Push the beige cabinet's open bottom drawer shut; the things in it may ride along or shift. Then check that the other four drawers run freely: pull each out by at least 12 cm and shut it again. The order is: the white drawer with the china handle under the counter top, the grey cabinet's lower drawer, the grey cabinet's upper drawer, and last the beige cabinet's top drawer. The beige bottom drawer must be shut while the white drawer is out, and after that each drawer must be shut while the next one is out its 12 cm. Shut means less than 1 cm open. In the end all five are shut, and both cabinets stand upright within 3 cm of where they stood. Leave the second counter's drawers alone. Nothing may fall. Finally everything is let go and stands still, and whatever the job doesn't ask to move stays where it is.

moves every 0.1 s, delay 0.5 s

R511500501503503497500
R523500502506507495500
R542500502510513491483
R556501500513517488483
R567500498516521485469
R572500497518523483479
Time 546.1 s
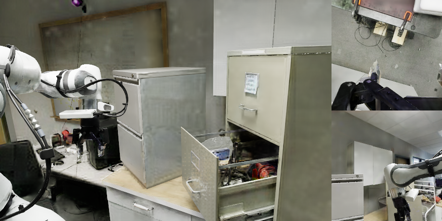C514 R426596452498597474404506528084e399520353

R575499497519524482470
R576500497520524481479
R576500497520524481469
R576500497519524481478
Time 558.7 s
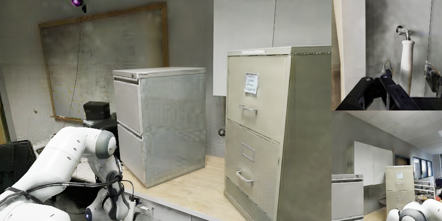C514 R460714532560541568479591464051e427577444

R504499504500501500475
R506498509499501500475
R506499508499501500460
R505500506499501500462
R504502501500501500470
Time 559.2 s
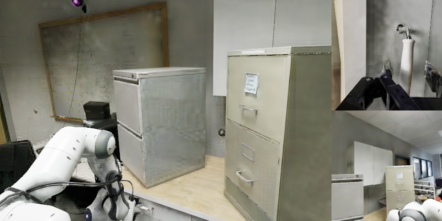C514 R460714532560541569479591464051e426577444

R503501500500501500479
R504497502501502500488
R504497502501502500488
R504497502501502500488
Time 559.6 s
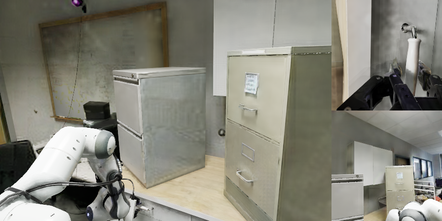C514 R461713534560542569480591463021e426577444

R504497502
R504497502
R504497502
R504497502
R502497498
R499497494
R494497485
R490497477
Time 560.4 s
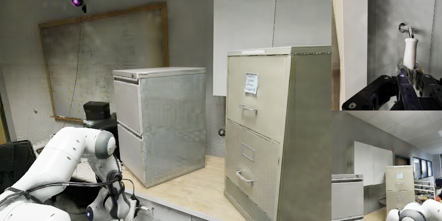C514 R461714534560542568479590462012e426577445

R481497462
R473496447
R465497433
R460497424
R459496423
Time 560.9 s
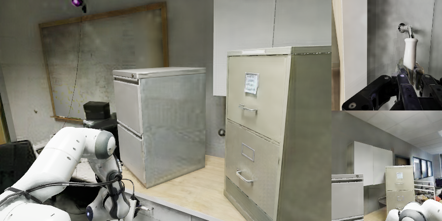C514 R461714534560543568478590463012e426577445

R460496426
R465496435
R470496443
R476496455
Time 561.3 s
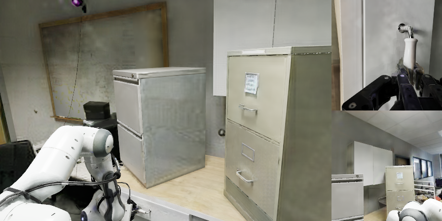C514 R456714526561541568479591465012e424575444

R481496463
R486496472
R489496477
R491496480
